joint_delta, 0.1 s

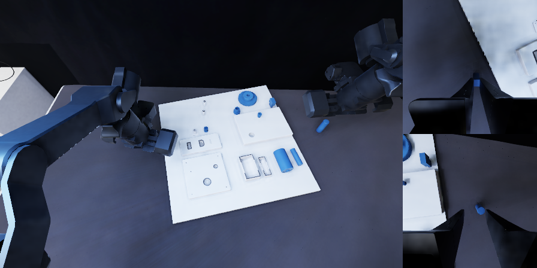R joints 1 119 103 -56 -1 -5, 470 -235 92, 29 3 -96, 12 -99 1, 32. L joints 1 107 75 -47 3 13, 383 251 40, 19 -5 -98, -21 -98 1, 6. Camera 118 70 538, 52 6 -85, 5 -100 -4

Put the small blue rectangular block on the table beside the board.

R515511513501501507499 L500499499501500500494
